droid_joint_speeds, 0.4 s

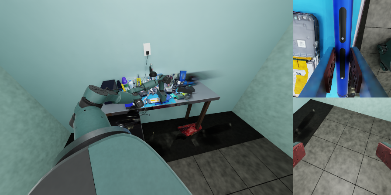R joints 120 -90 73 75 -9 -52 -158, 654 -400 -23, 74 -1 -67, -2 -100 -1, 86. L joints -140 -67 114 -53 -33 91 18, 629 588 28, 0 0 -100, -36 -93 0, 15. Base. Head 55 41. Camera 134 47 668, 41 68 -61, 82 -57 -8

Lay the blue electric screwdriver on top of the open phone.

[0.00, 0.00, 0.00, 0.00, 0.00, 0.00, 0.00, 0.00, -0.16, 0.17, -0.03, 0.29, -0.10, -0.06, 0.50, 1.00, 0.000, 0.000, 0.000, 0.00, 0.00]
